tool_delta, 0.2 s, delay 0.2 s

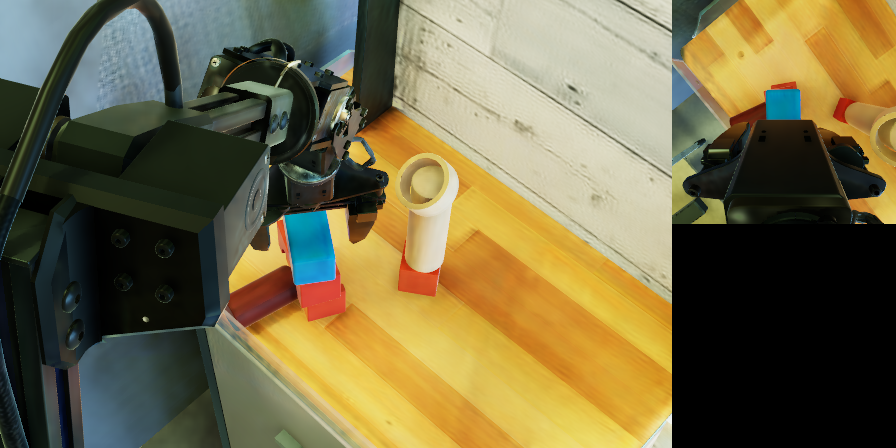R -18 569 415, -2 98 22, 99 -1 14, 56. Camera 670, 0 81 59, 100 0 0

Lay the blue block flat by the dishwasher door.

R491498522501498500490
